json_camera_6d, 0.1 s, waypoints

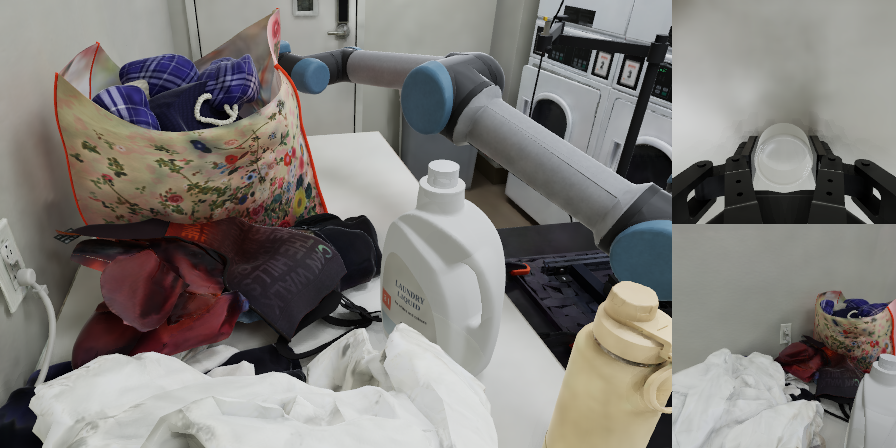R -147 -162 1347, 0 87 50, -63 -39 67, 40. Camera 551, 0 -87 -50
{"arm": {"position": [-0.147, -0.162, 1.347], "rotation": [-0.777, 0.312, -0.547, -0.630, -0.390, 0.672], "gripper": 0.040}}

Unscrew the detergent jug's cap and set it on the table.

{"arm": {"position": [-0.145, -0.160, 1.348], "rotation": [-0.779, 0.310, -0.545, -0.628, -0.389, 0.675], "gripper": 0.000}}
